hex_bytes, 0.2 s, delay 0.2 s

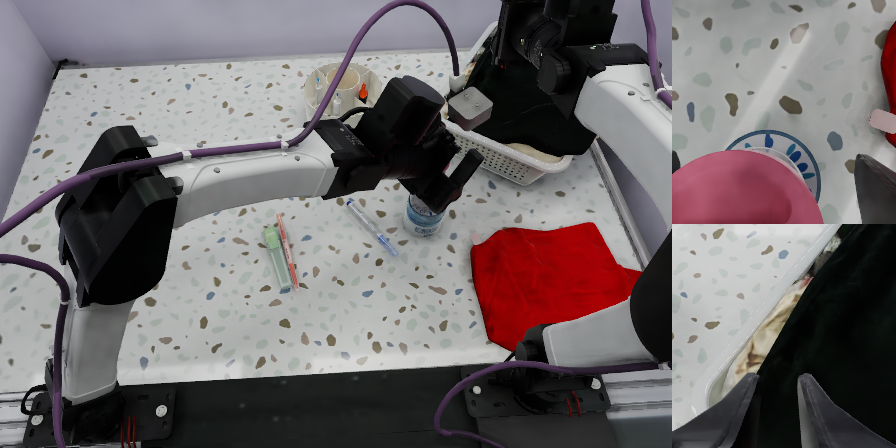R 241 453 591, -7 37 93, 100 0 7, 18. L 153 582 445, 69 56 46, 56 -1 -83, 78. Camera 718, -1 85 52, 100 1 0

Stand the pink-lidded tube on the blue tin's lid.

800800800800800800CC18117E36827E17C4804181
